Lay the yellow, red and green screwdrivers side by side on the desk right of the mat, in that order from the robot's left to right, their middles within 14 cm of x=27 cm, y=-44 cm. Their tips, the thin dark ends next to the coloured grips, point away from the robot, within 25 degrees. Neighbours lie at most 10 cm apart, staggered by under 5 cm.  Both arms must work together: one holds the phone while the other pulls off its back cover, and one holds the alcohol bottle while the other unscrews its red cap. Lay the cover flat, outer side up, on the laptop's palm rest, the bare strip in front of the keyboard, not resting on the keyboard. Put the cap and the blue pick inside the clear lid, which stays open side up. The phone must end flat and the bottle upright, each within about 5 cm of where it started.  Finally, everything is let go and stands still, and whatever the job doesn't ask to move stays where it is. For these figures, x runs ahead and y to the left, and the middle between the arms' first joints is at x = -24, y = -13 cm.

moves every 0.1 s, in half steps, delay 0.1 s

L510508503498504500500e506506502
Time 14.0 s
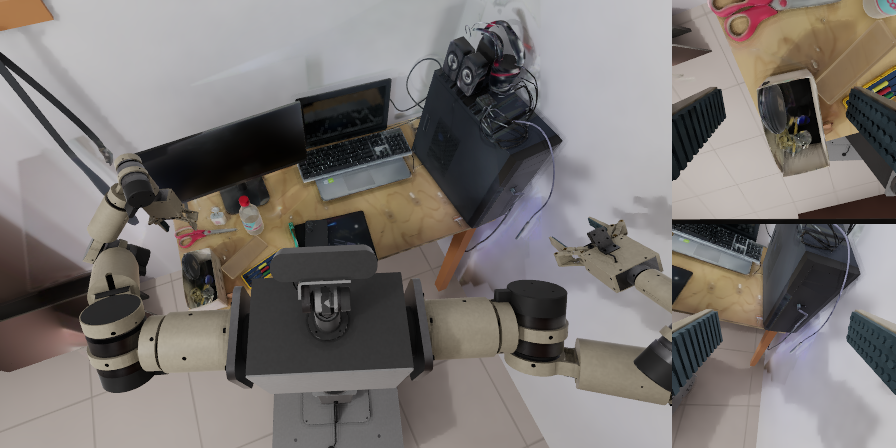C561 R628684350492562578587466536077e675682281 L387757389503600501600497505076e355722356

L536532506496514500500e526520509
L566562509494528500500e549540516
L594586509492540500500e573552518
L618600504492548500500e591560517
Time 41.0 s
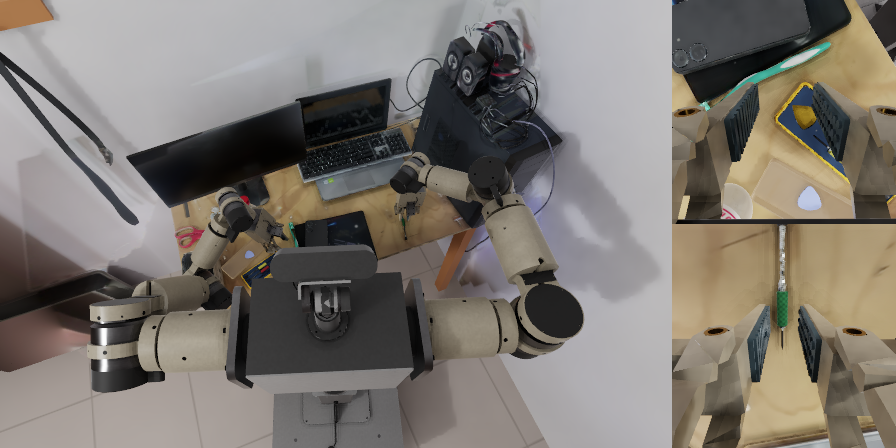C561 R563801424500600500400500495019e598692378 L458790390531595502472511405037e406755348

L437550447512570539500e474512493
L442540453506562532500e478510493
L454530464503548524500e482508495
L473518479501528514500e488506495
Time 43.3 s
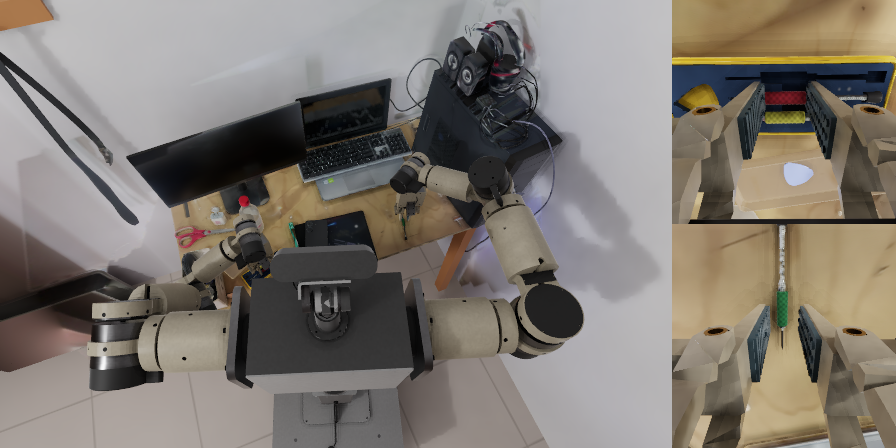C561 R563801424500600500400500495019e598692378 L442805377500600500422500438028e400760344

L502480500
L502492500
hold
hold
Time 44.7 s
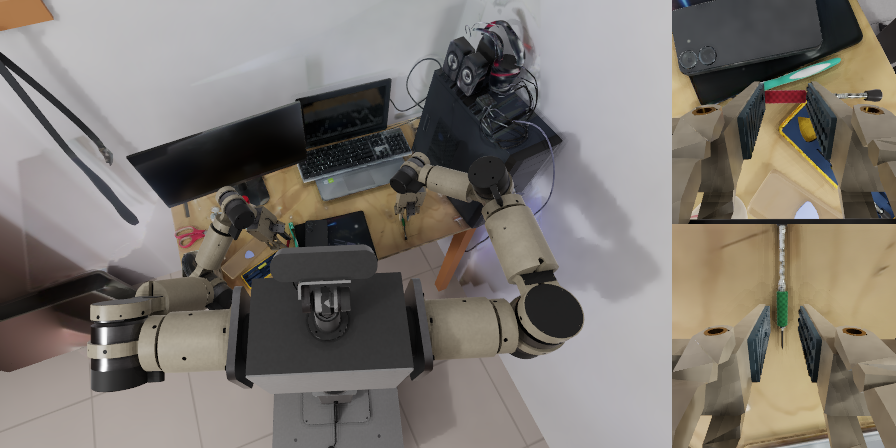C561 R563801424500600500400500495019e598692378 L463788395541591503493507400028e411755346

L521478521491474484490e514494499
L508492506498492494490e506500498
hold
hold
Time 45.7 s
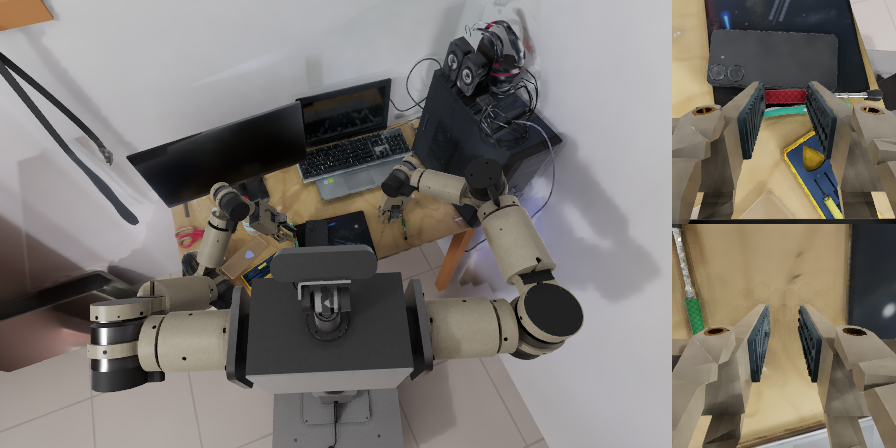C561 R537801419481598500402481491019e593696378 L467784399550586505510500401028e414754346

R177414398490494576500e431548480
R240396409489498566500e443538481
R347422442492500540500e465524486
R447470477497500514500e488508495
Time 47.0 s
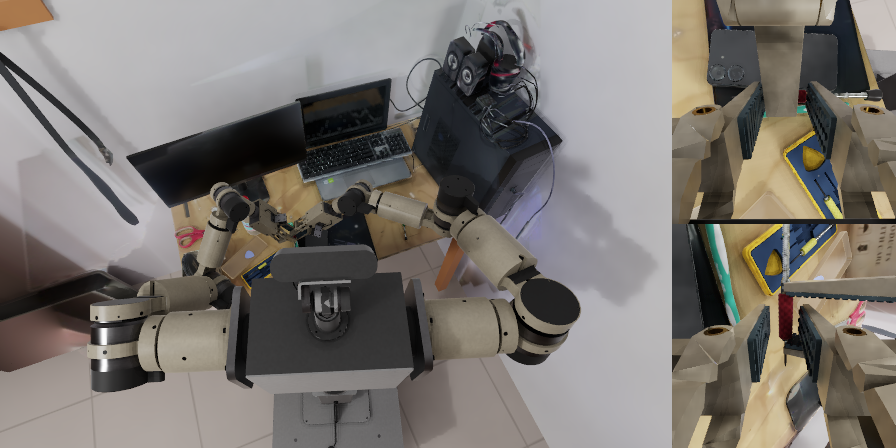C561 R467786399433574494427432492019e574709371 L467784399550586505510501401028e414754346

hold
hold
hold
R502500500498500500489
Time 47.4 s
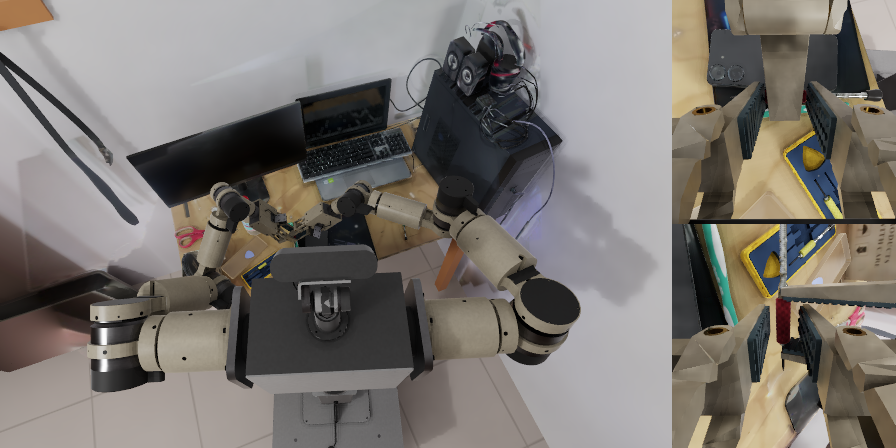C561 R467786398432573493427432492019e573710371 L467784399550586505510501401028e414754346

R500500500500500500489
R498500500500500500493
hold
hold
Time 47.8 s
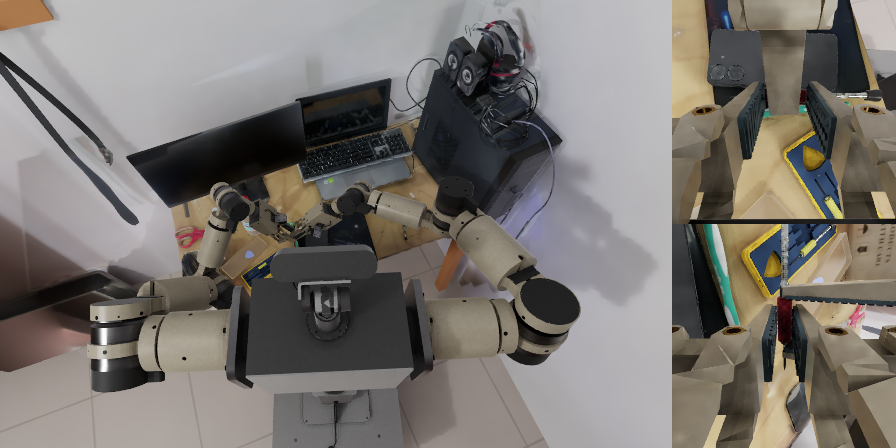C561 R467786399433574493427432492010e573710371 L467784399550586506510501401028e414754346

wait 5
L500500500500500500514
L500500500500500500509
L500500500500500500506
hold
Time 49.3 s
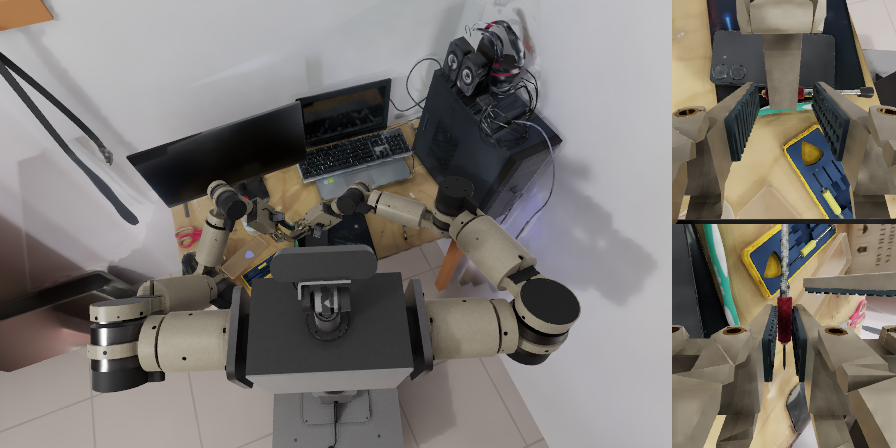C561 R467786399433574493427432492010e573710371 L466781398550586505510500400037e413753347

L496502502
hold
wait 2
R516508507502500496500e510502504
R561528521503498484500e524504509
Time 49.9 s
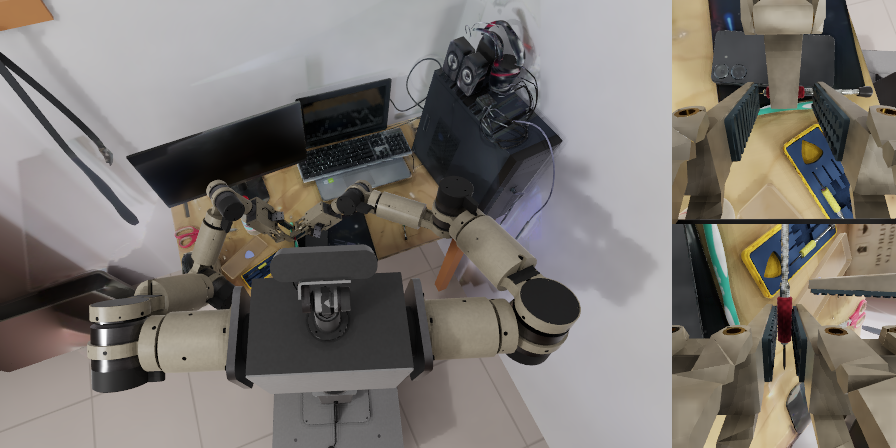C561 R468786399433574493426433492010e574710371 L466781399550586505510500401037e410753348

R618548542506496470500e537506516
R665558558508498458500e551508519
R705556568507502448500e557510517
R727544572505504446500e559508515
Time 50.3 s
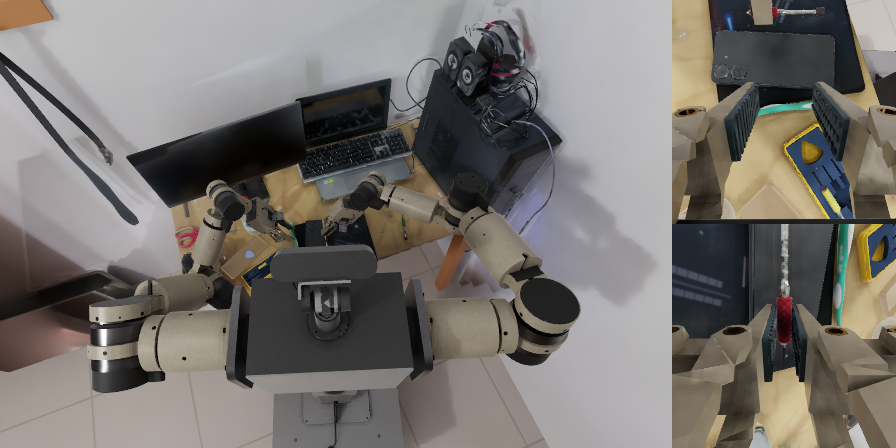C561 R499797409456590496411456488010e583711374 L466781399550586505510500401037e410753348

R727526564505508448500e559506513
R708510553504510452500e556506509
R664498536502510462500e540506506
R597494519501508478500e526502503
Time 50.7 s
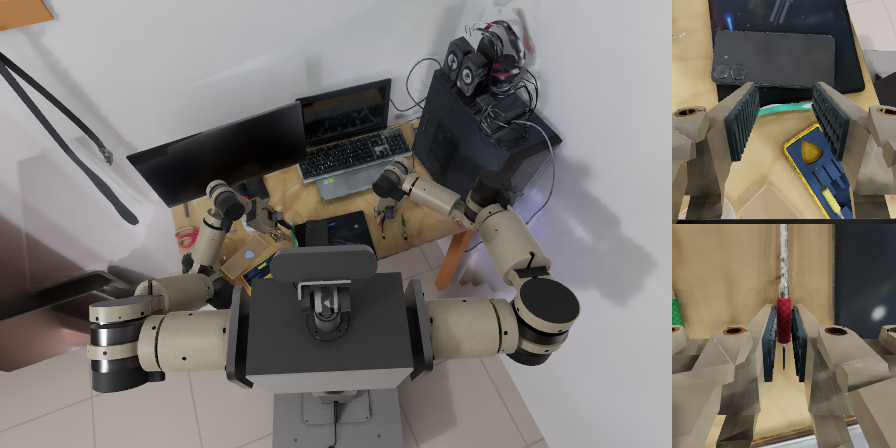C561 R546802422494600500400494493010e594713377 L466781399550586505510500401037e410753348

R532498506500504494500e512500501
R504500500
hold
hold
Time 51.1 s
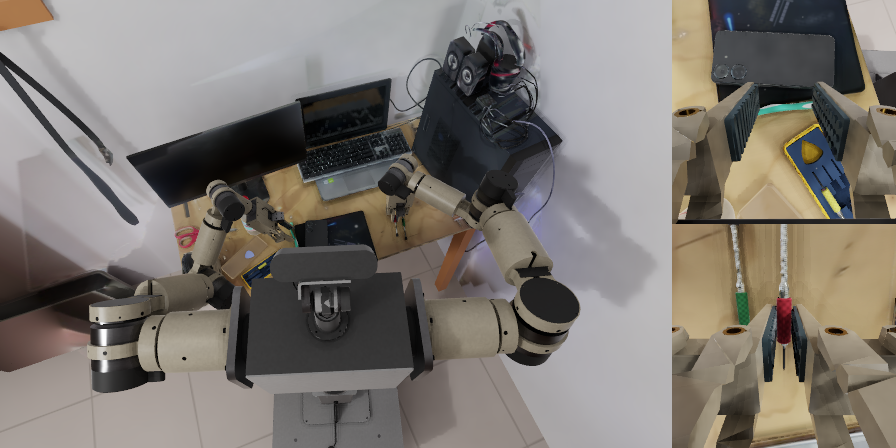C561 R554802423500600500400500495010e597713377 L466781399550586505510500401037e410753348

hold
R500510500
R500520500
R500520500
R500518500
R500514500
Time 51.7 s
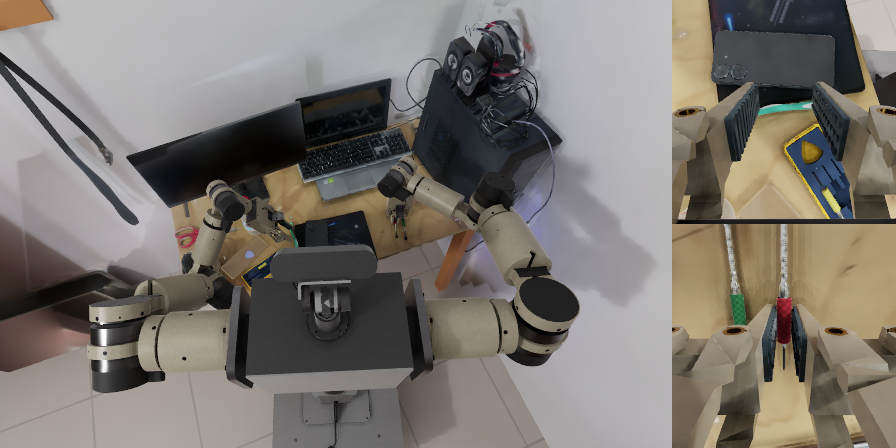C561 R554805423500600500400500496010e596715377 L466781399550586505510500401037e410753348

R500510500
R500510500
R500506498500498500511
R500500498500498500511
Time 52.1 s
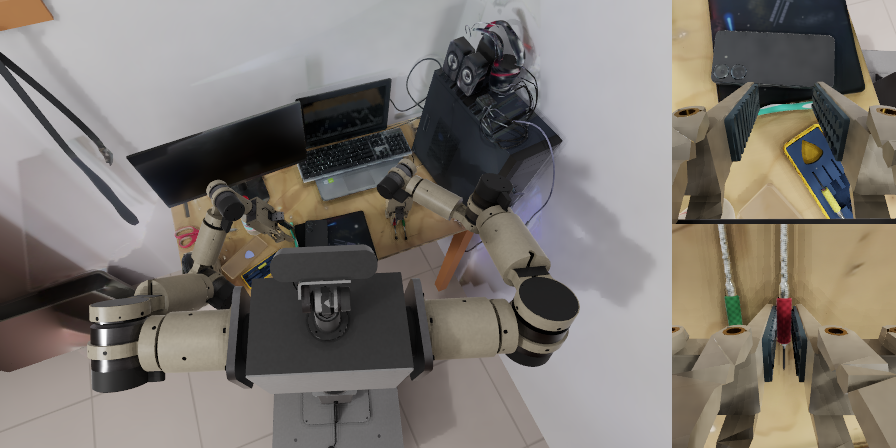C561 R554808423500600500400500495011e596716376 L466781399550586505510500401037e410753348

R502500500500500500508
hold
hold
hold
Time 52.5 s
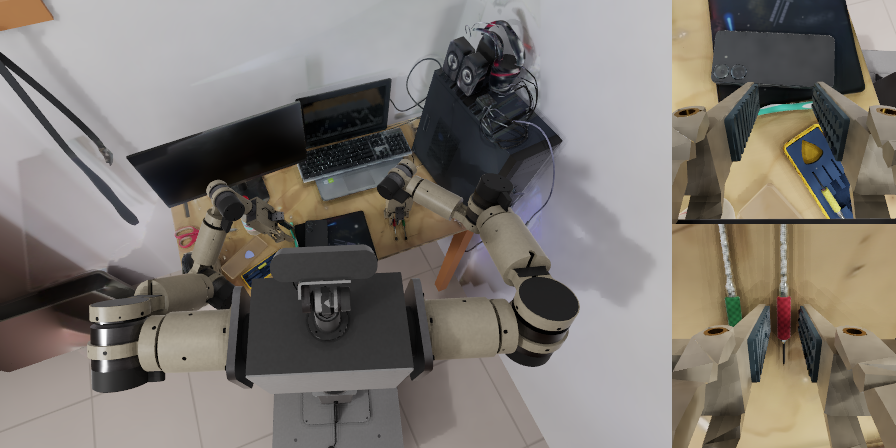C561 R555808423500600500400500495019e596716376 L466781399550586505510500401037e410753348

hold
R500488500
R500476500
R500472502
R500472502
R500480502
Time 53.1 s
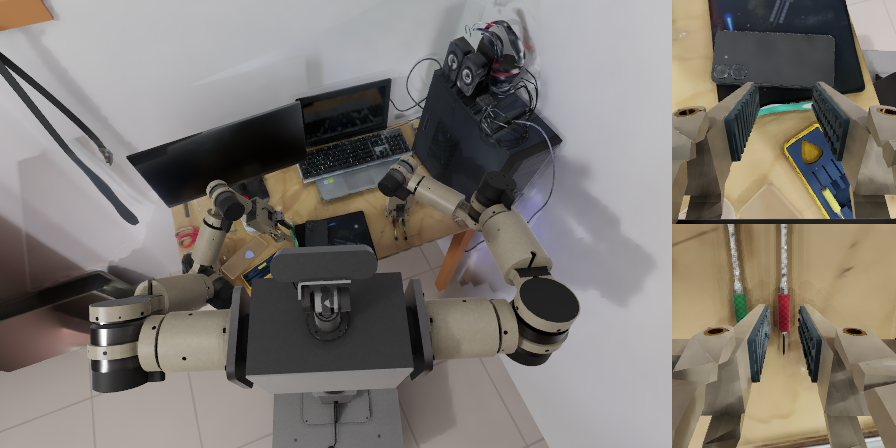C561 R555803423500600500400500495019e597714377 L466781399550586505510500401037e410753348

R500492502
hold
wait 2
L494506496502506504500e498500502
L481520485507520514500e490502501
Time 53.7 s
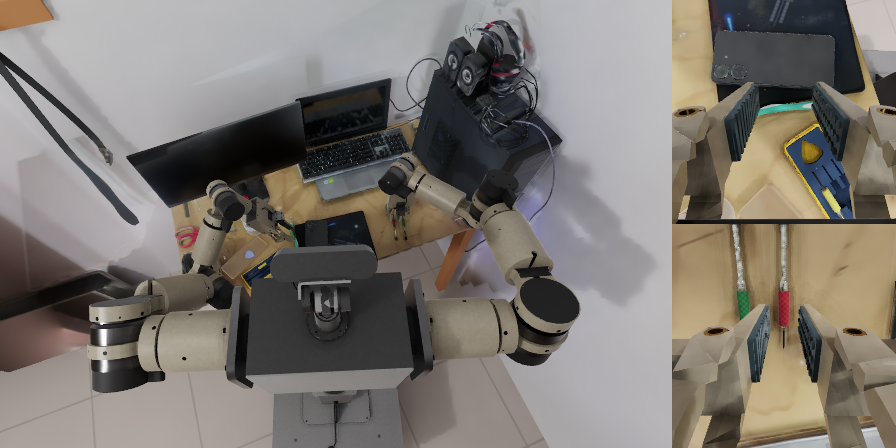C561 R555801423500600500400500495019e597713377 L466781398550587505509501400037e410753348

L465536472515540525500e480506501
L450550461518556533500e472508499
L438556457518564539500e468510498
L432556455516570539500e468510496
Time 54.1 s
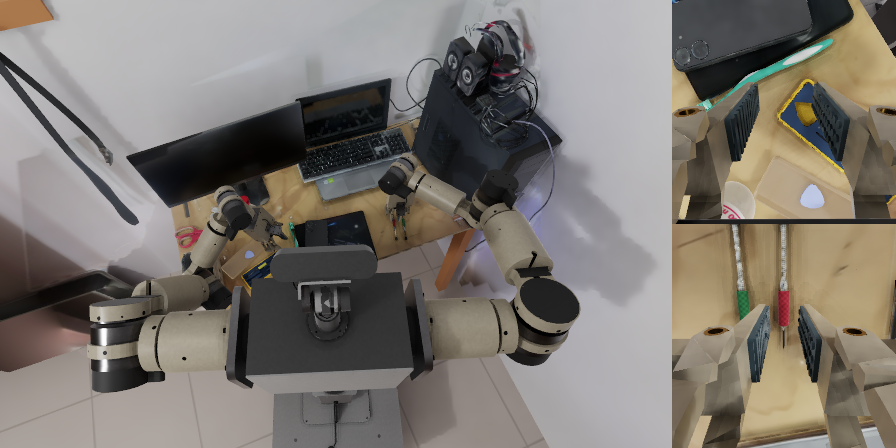C561 R554801423500600500400500495019e597713377 L457790391531595502472511405037e405755348

L432550455510570537500e468510494
L438542459506562532500e474508497
L449532469503548526500e478506497
L471518481501528516500e488502499
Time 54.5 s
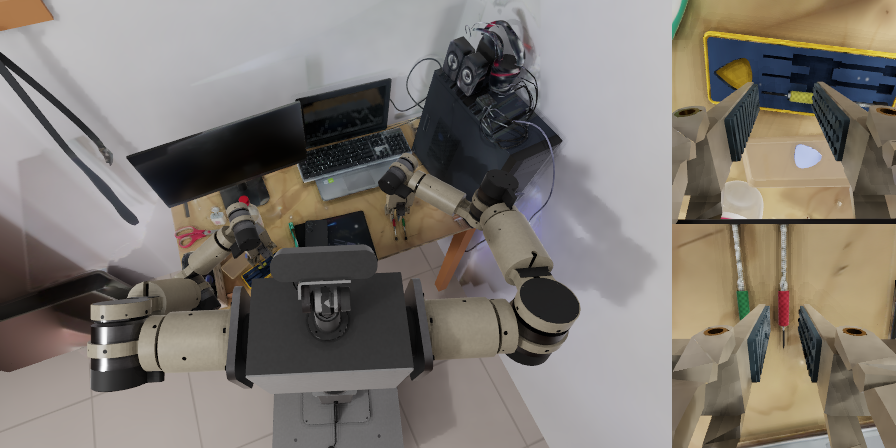C561 R554801423500600500400500495019e597713377 L443800382505600500427503432037e399756348

L490506494502510504500e496502498
hold
hold
hold
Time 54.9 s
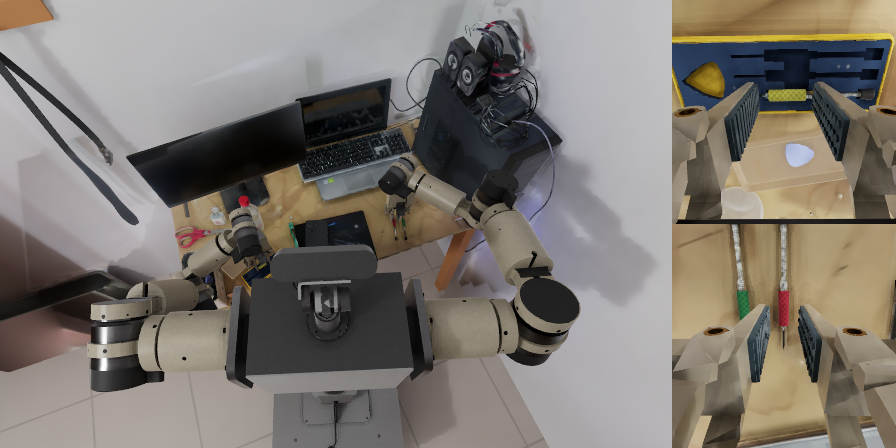C561 R554801423500600500400500495019e597713377 L440802380500600500421501438037e398757347

hold
L498504500
L498510500
L498512500
L498510498
L498508498
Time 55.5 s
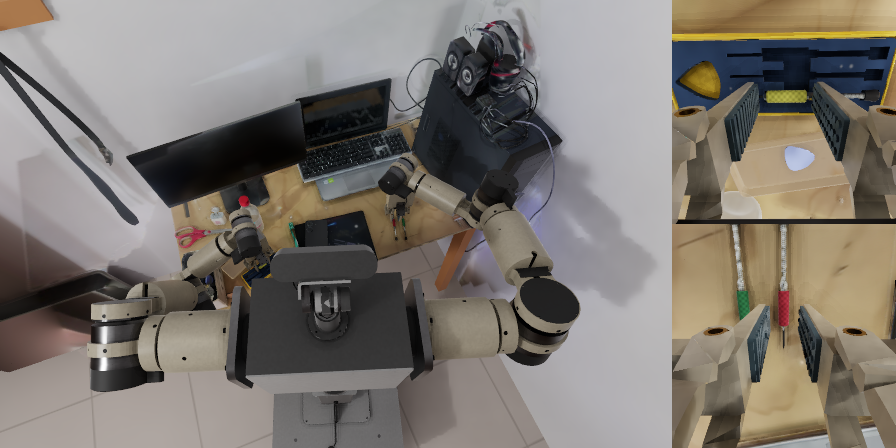C561 R554801423500600500400500495019e597713377 L440804381500600501421501438037e397758346

L500506500
L500506500e512506493
L500504500500500500464e512506493
L502500498498500500464
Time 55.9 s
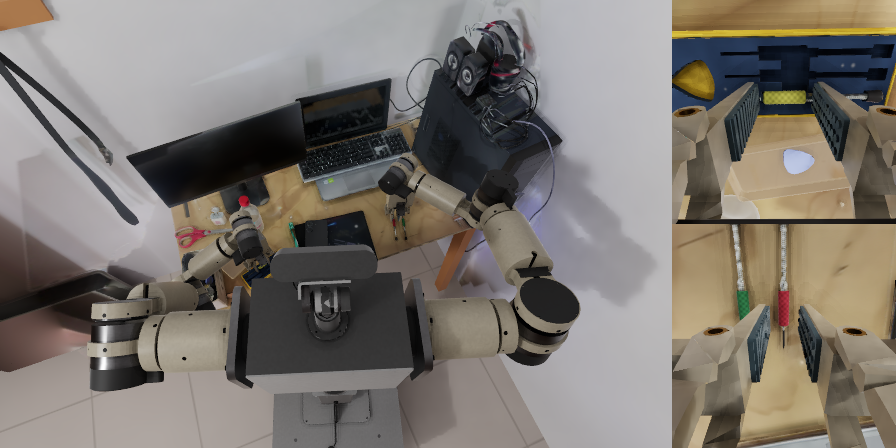C561 R554801423500600500400500495019e597713377 L439805381500600501421501438033e397759345

L500500500498500500473
L500500500500500500473
L500500500500500500473
L500488500
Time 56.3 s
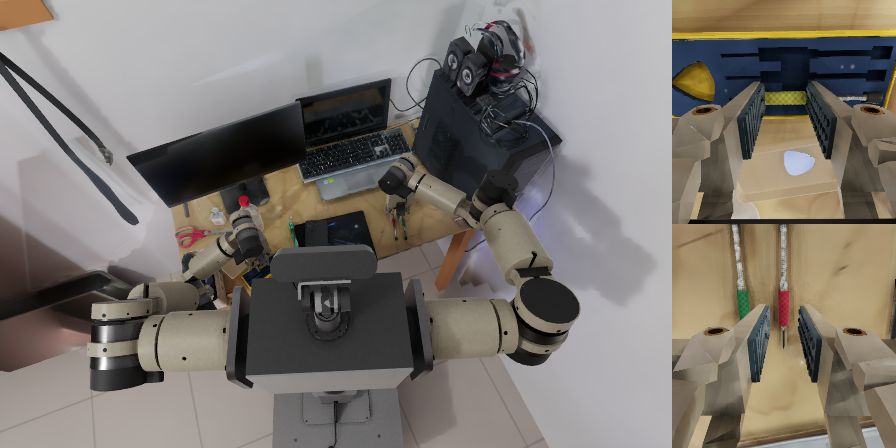C561 R554801423500600500400500495019e597713377 L440805381500600500421500438029e398759345

L500476500
L502480500
L502492500
hold
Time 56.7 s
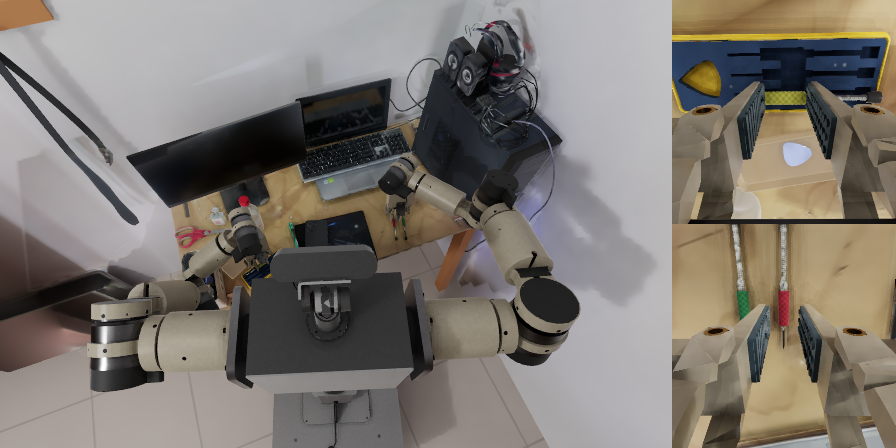C561 R554801423500600500400500495019e597713377 L440802380500600500421500438029e399758346

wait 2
L506498504500492498490e504500500
L525488515501476488490e512498501
L549476528499456476490e522496501
L564468539494440468490e530494502
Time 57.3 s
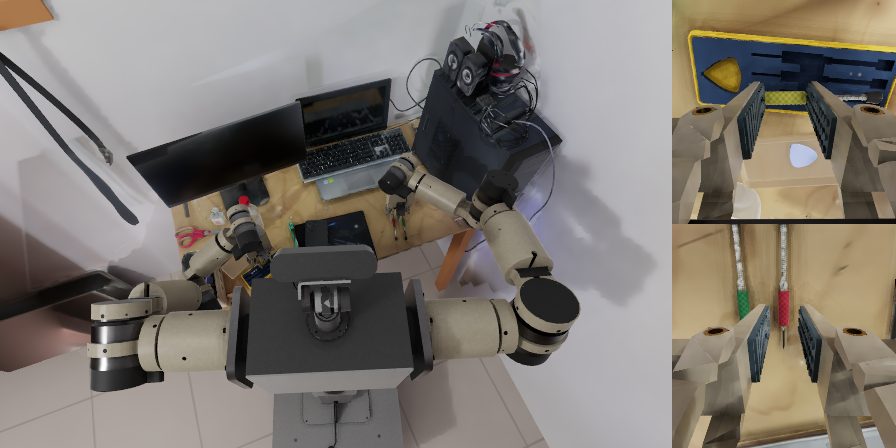C561 R554801423500600500400500495019e597713377 L444800383507600500431505427029e401757346

L572458546490432463490e536490502
L574452548486430461490e540490500
L568452545482434461490e538490500
L556456539480442465490e534490500
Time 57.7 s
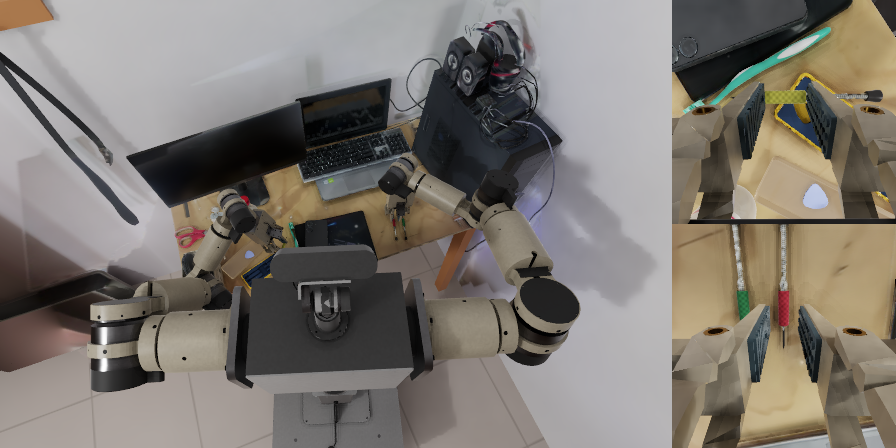C561 R554801423500600500400500495019e597713377 L460790393535594503481510402029e409756346

L543464530483456473490e528492499
L523478517489474485490e516494499
L508494506496492494490e506498500
hold
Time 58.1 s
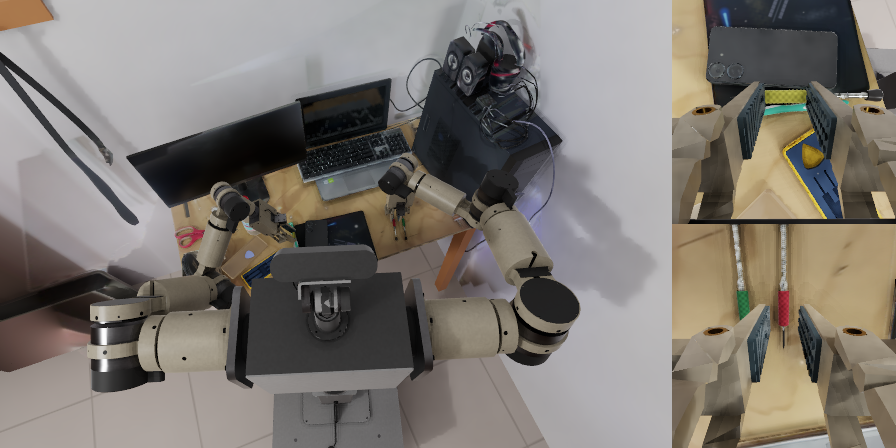C561 R554801423500600500400500495019e597713377 L467784399549587505510500401029e414754346

hold
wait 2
R458504490500498508500e490508497
R354506465498492532500e466528490
R243490431497488558500e441550479
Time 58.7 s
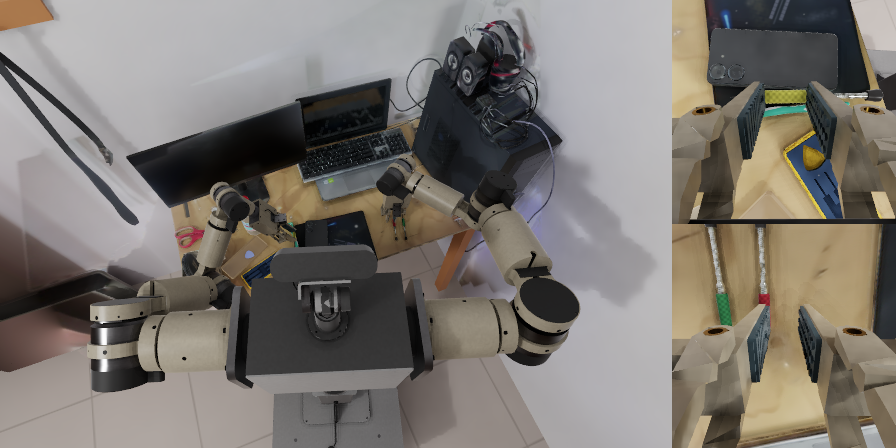C561 R545801421493600500400493493019e594715376 L467784399550586505510500401029e414754346

R192454406494490574500e428560468
R205414401490494578500e426556462
R268396420489502568500e438544463
R366422453492504542500e463528474
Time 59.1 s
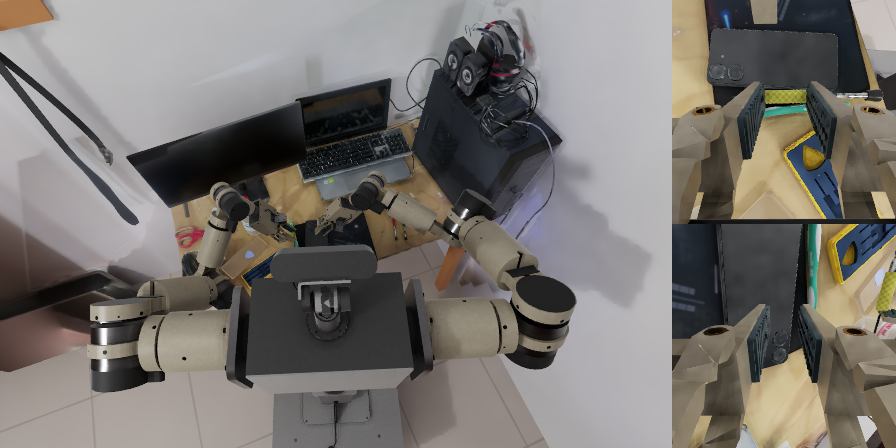C561 R483788403442581495419441490019e581725370 L467784399550586505510500401029e414754346

R455472482497500514500e485508489
R492496496
hold
hold
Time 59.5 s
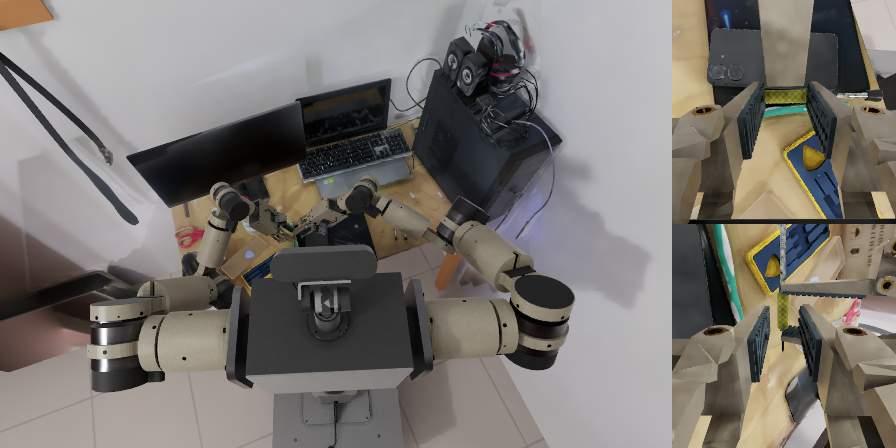C561 R471781399432573493427432492019e576728367 L467784399550586505510500401029e414754346

hold
R490510499e488498495
R474530499e467496486
R472532497e465496484
R488514495e484498493
hold
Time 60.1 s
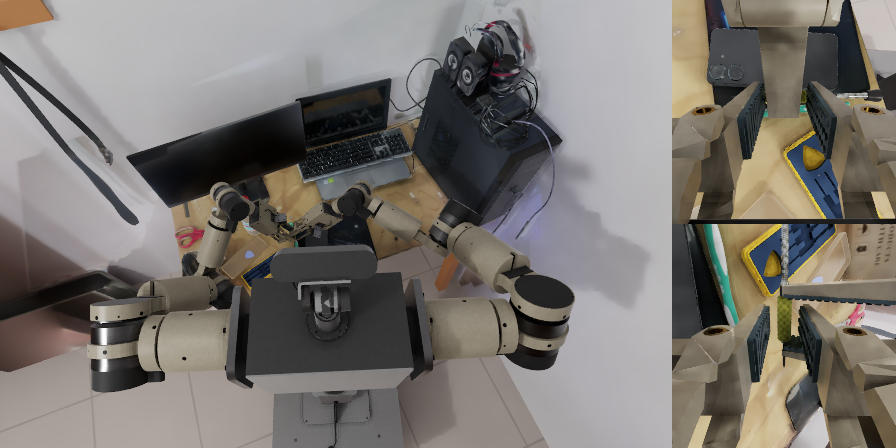C561 R467786399432573493427432492019e571727365 L467784399550586505510500401029e414754346

hold
hold
hold
R500500500500500500488
R500500500500500500488
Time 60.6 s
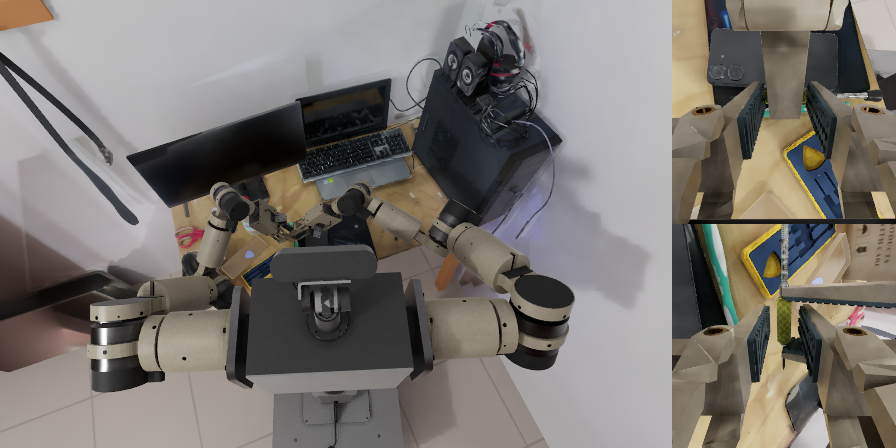C561 R467786399432573493427432492017e571728365 L467784399550586505510500401029e414754346

R500500500500500500494
hold
hold
hold
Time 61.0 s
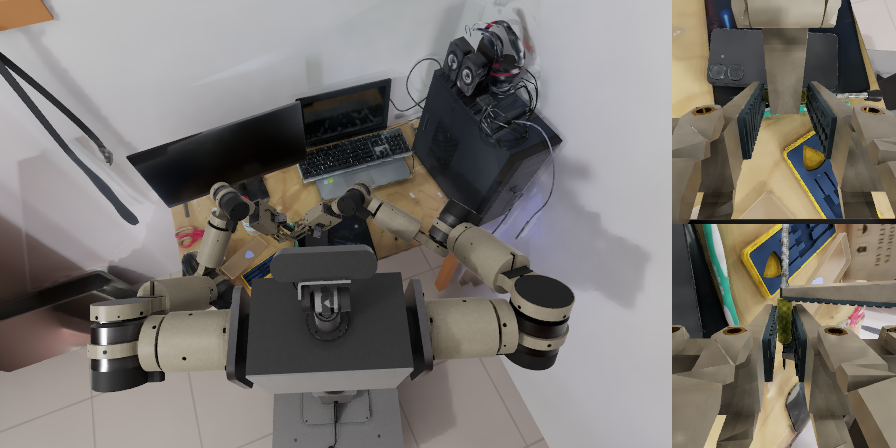C561 R467786399432573493427432492009e571728365 L467784399550586505510500401029e414754346

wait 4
L500500500500500500514
L500500500500500500509
L500500500500500500506
hold
hold
